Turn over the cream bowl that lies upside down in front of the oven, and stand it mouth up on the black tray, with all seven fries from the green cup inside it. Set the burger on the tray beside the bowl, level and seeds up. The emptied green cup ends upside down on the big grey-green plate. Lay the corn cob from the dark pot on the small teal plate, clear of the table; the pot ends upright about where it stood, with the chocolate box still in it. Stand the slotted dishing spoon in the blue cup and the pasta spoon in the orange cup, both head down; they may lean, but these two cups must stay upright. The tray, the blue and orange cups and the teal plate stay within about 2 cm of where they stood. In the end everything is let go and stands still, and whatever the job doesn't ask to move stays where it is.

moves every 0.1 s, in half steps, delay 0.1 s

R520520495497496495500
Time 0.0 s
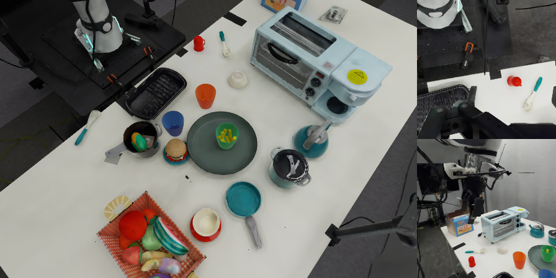C563 R449621452499592540574474562087e359558501

R540540489492494490500
R558558484489490485500
R566568486488488481500
R569572487488486481500
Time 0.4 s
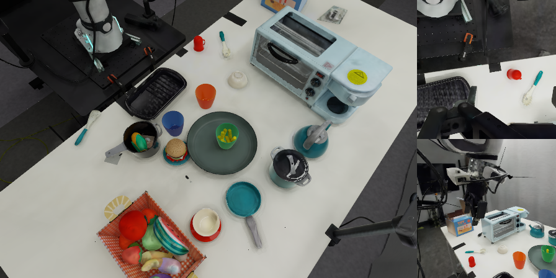C563 R454626450502593536572474564087e360557500

R569570489489486479500
R571570489489486479500
R571568489489486479500
R569568487486486480500
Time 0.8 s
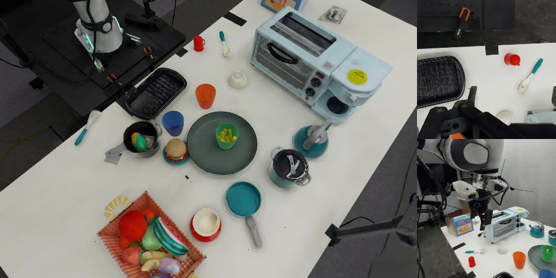C563 R465637447510595529565472571087e363555497

R569568487486486480500
R569568487486486480500
R571568487488486481500
R571568487488486481500
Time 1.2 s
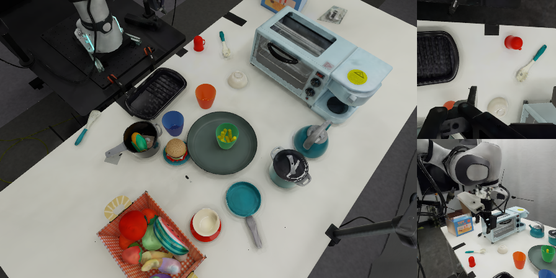C563 R473645444515596524559472576087e366553494

R571568487486486480500
R570570485486486482500
R569570487486484482500
R569570487486484482500
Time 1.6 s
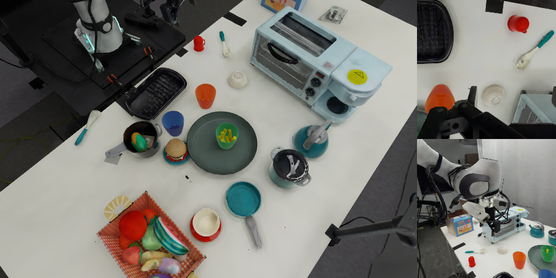C563 R485656441523596517551473581087e374550488

R570570485486486482500
R570570485484486483500
R570570483484486483500
R570570483484486483500
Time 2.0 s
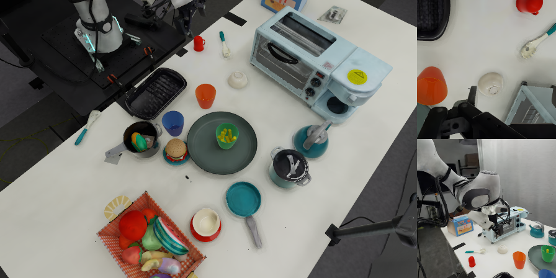C563 R493665439529595512545475586087e382549482

R570570483484486483500
R571570481483486485500
R573570479483486485500
R578568477483486485500
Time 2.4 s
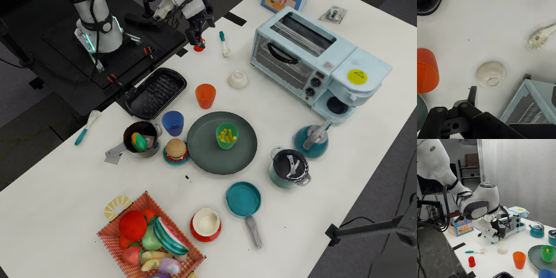C563 R503676437537593505537480591087e397549475

R579568475481486485500
R580570471481486487500
R578572468479486486500
R581572467479488486500
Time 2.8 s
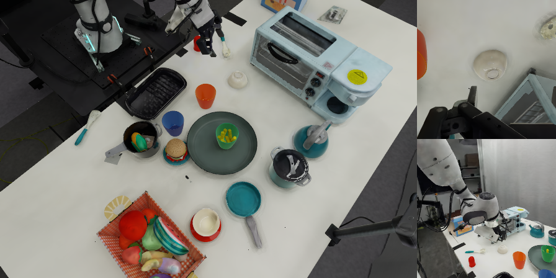C563 R512685435544590501531484594087e412552471

R581570467478488488500
R565554473484490492500
R545536476487494495500
R544532474487494495500
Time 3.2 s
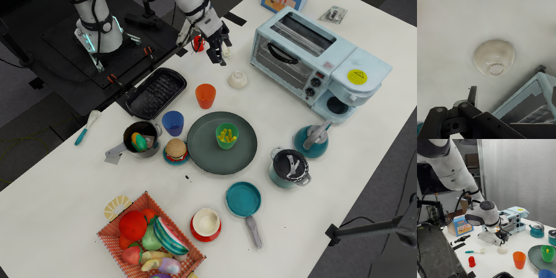C563 R521693433548588497526490596087e426557467

R546530474485494492500
R548532475484492492500
R539528477487494495500
R535528476486496497500
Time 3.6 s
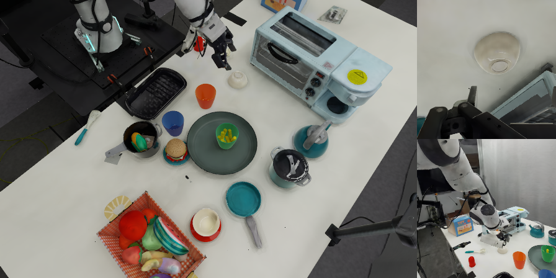C563 R525697431552585494523493597087e432561465

R534524482488496497500
R531520485488496497500
R530518489490494498500
R527516490491494496500
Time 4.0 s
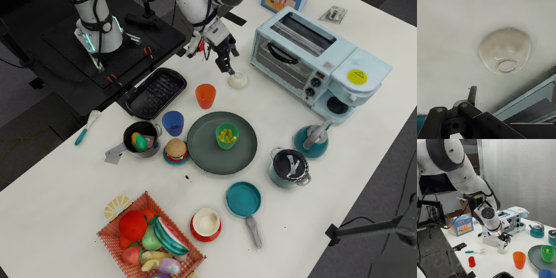C563 R528701430553585491522497597087e438564466

R525514490493494496500
R524514487493496496500
R524512487493496496500
R519508490495496497500
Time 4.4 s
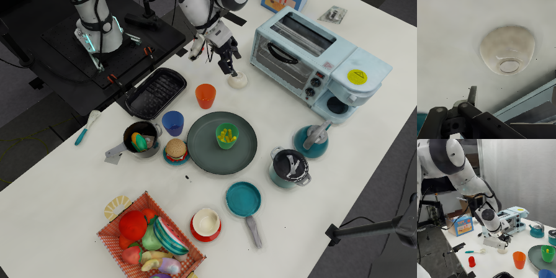C563 R531703429553584490521498598087e440566467

R514504493495496497500
R512500495
R510498494
R508498494
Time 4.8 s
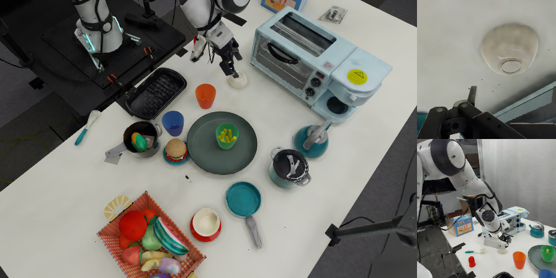C563 R532704429554583489520499598087e442567468

R508498494
R505500495
R505500497
hold
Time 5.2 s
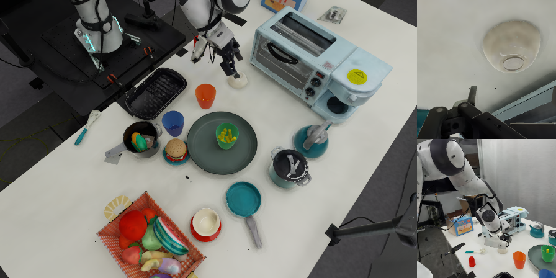C563 R533703428555583489520500598087e442567468

hold
hold
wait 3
R498520501
R497540503
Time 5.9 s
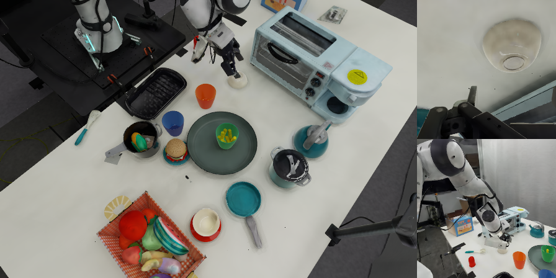C563 R533704428555583489519501598087e443568468

R497558503
R500566502
R502554500
R502546499
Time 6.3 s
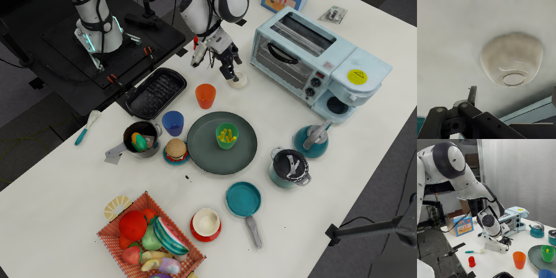C563 R532712429555583489520500598087e447571470

R502536499
R502530499
R502524499
R500522500
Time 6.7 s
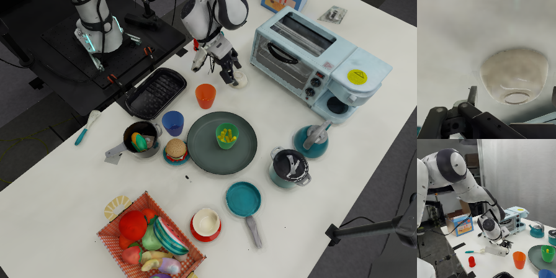C563 R532716429555583489519500598087e450575471

R500520500
R500520502
R500518502
R498518501
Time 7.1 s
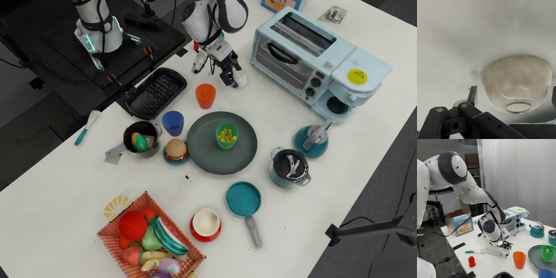C563 R533719429555583489519501598087e451576471

R498514501
R498510500
R498506500
hold
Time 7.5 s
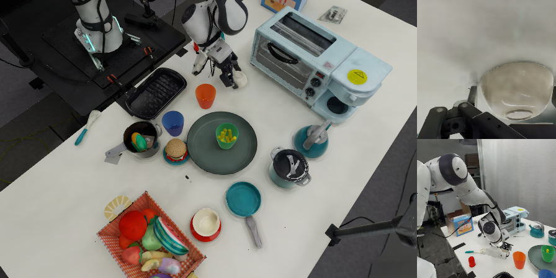C563 R533720428555583489519501598087e452577472

hold
hold
R497502503
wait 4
R500500500502500500460
R502500500502500500460
R502500500502500500460
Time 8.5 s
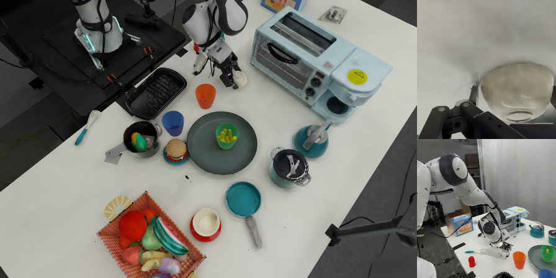C563 R533721429555583489519501598079e453577472

R502500500502500500460
R502500500502500500460
R502500500502500500460
R500476500
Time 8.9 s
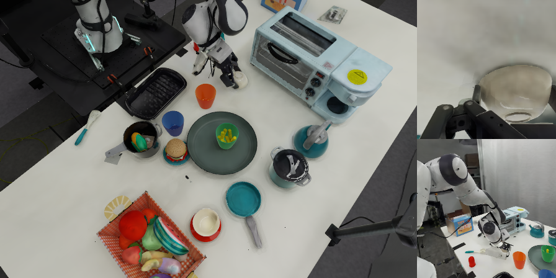C563 R533721429555583489519501598079e452577472

R500450502
R498426501
R496406501
R489422503
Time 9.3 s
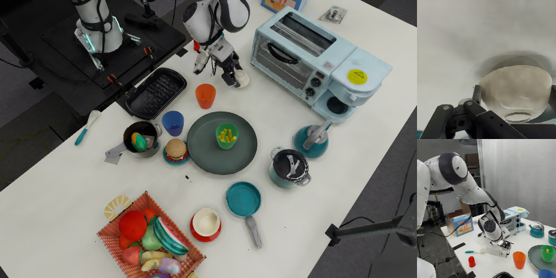C563 R535715428555583489518500598079e450575471

R484444504
R478470505
R476486504
R478492505
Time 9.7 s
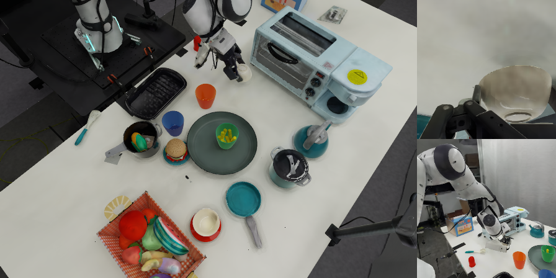C563 R535709428556582489518500598079e447571470

R483492504
R487490503
R491488502
R496490501
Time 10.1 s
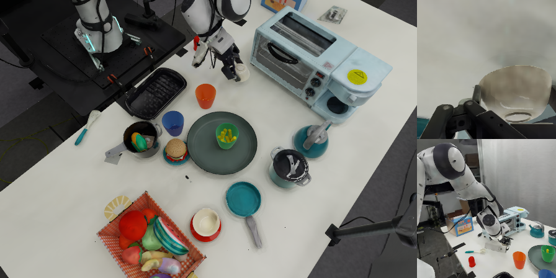C563 R533709429555583489519500598079e446570470

R498496500
hold
hold
R500504500
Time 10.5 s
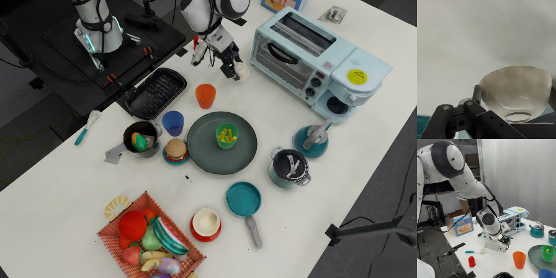C563 R532708429555583489519500598079e445570470

R502504500
R502504500
R502504500
R502504500
R502504500
R502504500
R502504500
R502504500
R502504500
R502502499
R504502499
R504500499
R504500499
R504500499
R485482494513512499490
R466464489526522496490
R446448486536530497490
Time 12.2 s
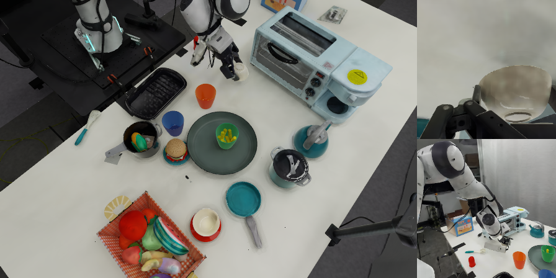C563 R532708429554583491523496597079e443569468

R428430482540534496490
R417418485545534495490
R415414493545534495490
R411418500547534495490
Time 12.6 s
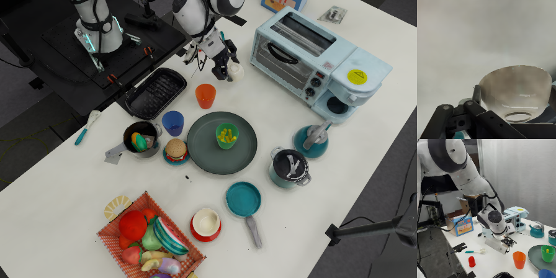C563 R524701423554584497540477589079e434563463

R410424506548534498490
R409434508549534500490
R409442508549534500490
R410452506549536502490
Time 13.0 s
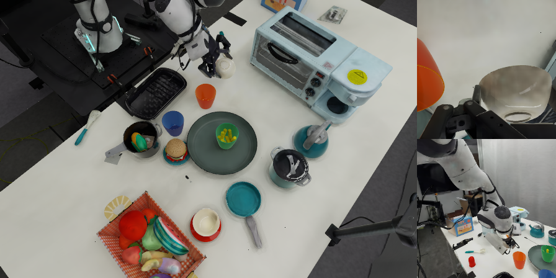C563 R515693422554584507554459574079e422556463

R411460502549536502490
R411466500548536504490
R414472499548534506490
R416476499548534506490
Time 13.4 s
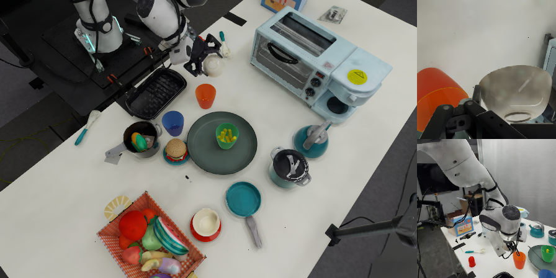C563 R504689420554582516567446552079e413553463

R418480498548534506490
R420486498548534508490
R420490498547534510490
R422496499547534510490
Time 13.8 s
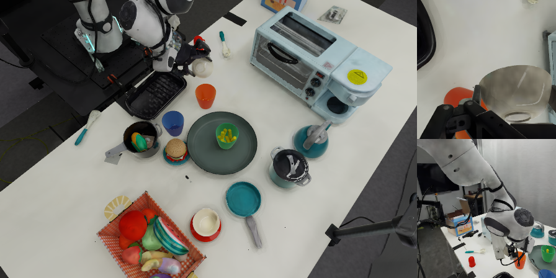C563 R493689417554580525576441527079e408551462

R422500499547534512490
R424502497547534512490
R425506495546534514490
R427508496548534514490
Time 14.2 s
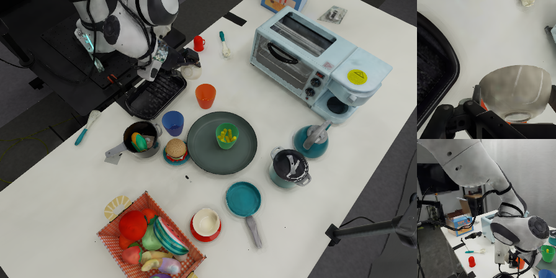C563 R483690416554577533582442501079e406551460

R427514494547532516490
R428516492549532519490
R428518490549532519490
R431516487548532521490
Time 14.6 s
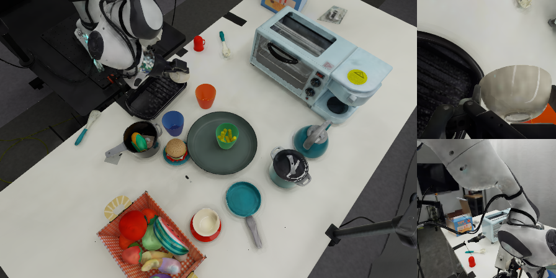C563 R472693415554574541584452475079e406552456

R434516483548530521490
R434516483548530522490
R437516482548530522490
R437516482548528522490
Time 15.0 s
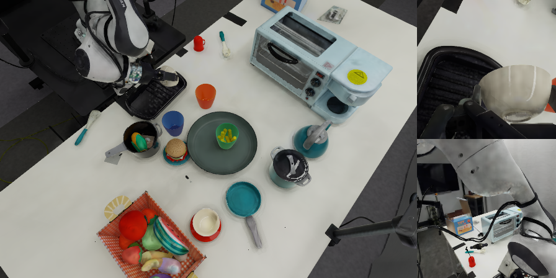C563 R463696413553570548583469454079e407555450

R437516482547528524490
R440522483544526523490
R446526484540522521490
R460534488533516517490
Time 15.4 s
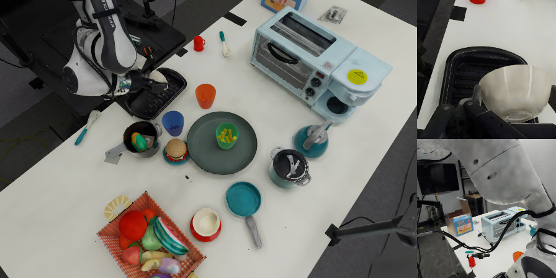C563 R455699411553566554579486440079e409558444

R469538490526512513490
R481530493518508509490
R490528498513504505490
R497522497510504502490
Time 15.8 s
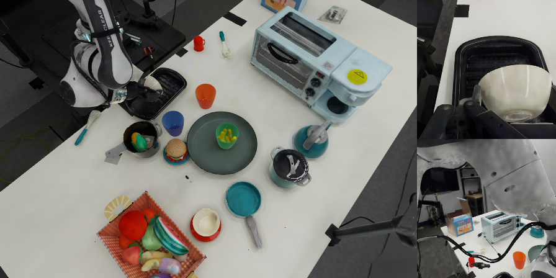C563 R450705410551564558576497435079e413562437

R501518496508504500490
R503510497507504498490
R507508496505504497490
R509508496503504495490
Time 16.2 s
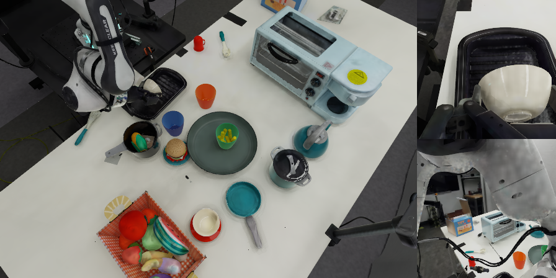C563 R449709410549564559576501435079e415565434

R509510496503504495490
R509508496503504495490
R509510496501504494490
R509510496501504494490
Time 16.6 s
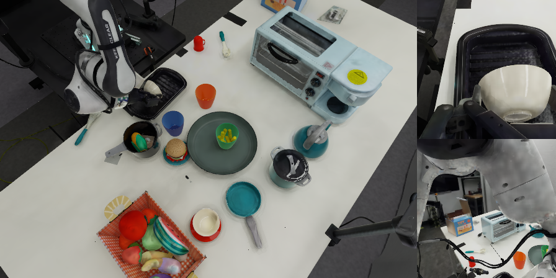C563 R449711410549563560576502435079e416566433

R509506496502504492490
R507506496501504494490
R507506496501504494490
R507506496501502494490
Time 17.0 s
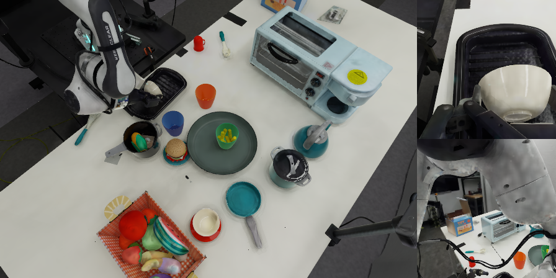C563 R449711410550563560576502435079e417567432

R507506496500502494490
R507506496500502494490
R505506497
R502506499
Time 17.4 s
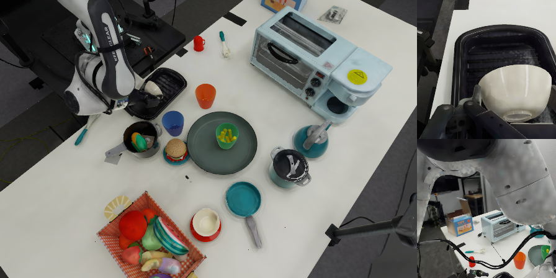C563 R449711409552562559575500434079e416567432

R502506499
R502508500
R502506500500500502514
R502504500500500502509
